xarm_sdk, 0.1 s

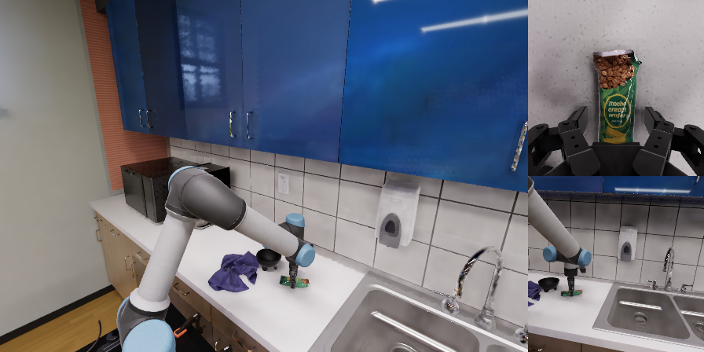R 606 -13 21, 1 0 -100, -85 -52 -1, 64. Camera -179 -533 751, 72 64 -27, 66 -75 0
arm.set_servo_cartesian([606.1, -12.8, 20.7, -179.7, -0.1, -58.5])
arm.set_gripper_position(643)

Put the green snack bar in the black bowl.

arm.set_servo_cartesian([603.8, -12.4, 18.6, -179.9, 0.1, -58.5])
arm.set_gripper_position(644)
